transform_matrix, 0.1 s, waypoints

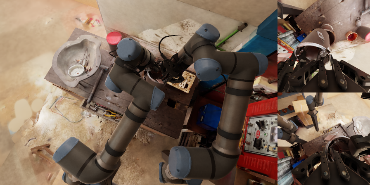R 533 -184 511, -18 40 -90, 85 52 7, 24. L 624 -145 514, 18 -40 -90, 85 53 -7, 25. Camera 291 -17 1248, 26 -4 -97, -15 -99 0
right matrix: -0.498 0.849 -0.176 0.533 0.753 0.524 0.399 -0.184 0.431 0.066 -0.900 0.511; gripper: 0.024
left matrix: -0.502 0.845 0.184 0.624 0.745 0.531 -0.405 -0.145 -0.440 -0.066 -0.896 0.514; gripper: 0.025

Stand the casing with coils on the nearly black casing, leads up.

right matrix: -0.491 0.853 -0.177 0.541 0.755 0.518 0.403 -0.179 0.435 0.064 -0.898 0.514; gripper: 0.000
left matrix: -0.498 0.846 0.193 0.633 0.739 0.530 -0.416 -0.144 -0.454 -0.064 -0.889 0.520; gripper: 0.000
